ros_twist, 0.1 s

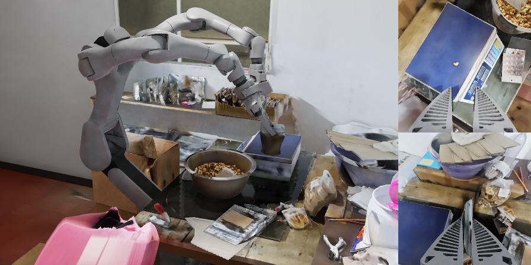R 689 54 275, 55 10 -83, 17 -99 0, 16. L 546 392 243, 8 -14 -99, -87 -49 0, 49. Camera 982 -1597 871, -33 88 -34, 94 35 0

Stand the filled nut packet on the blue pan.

right_twist: {linear: {x: -0.077, y: 0.220, z: -0.006}, angular: {x: -0.06, y: 0.02, z: 0.51}}
right_gripper: {position: 0.009}
left_twist: {linear: {x: 0.000, y: 0.000, z: 0.000}, angular: {x: 0.00, y: 0.00, z: 0.00}}
left_gripper: {position: 0.050}
